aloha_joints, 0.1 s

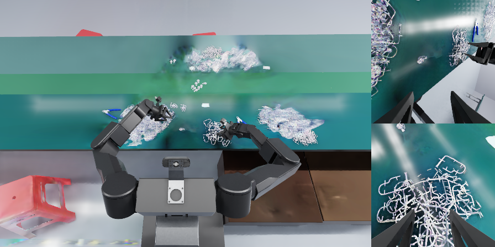R joints -46 51 70 -73 -50 37 16, 466 -242 40, 34 63 -70, 88 -47 0, 47. L joints 54 -28 -59 72 106 21 -69, 512 82 125, -7 -71 -71, -6 -70 71, 49. Camera -140 -39 1237, 48 1 -88, 0 -100 -1
[0.944, -0.491, -1.025, 1.258, 1.843, 0.370, -1.203, 0.49, -0.795, 0.891, 1.217, -1.281, -0.878, 0.640, 0.278, 0.47]

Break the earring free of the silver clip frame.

[0.945, -0.491, -1.025, 1.266, 1.846, 0.384, -1.199, 0.50, -0.807, 0.914, 1.204, -1.311, -0.904, 0.645, 0.316, 0.48]
